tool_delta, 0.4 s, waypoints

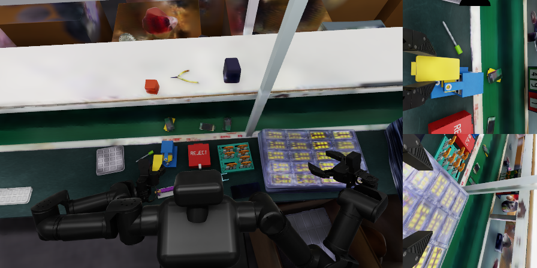R 515 1009 401, -43 59 68, 86 3 52, 108. L -260 1165 412, 1 76 65, 100 0 -1, 49. Camera 1274, -1 89 46, 100 2 0

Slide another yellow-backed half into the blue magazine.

L484527529500499500481
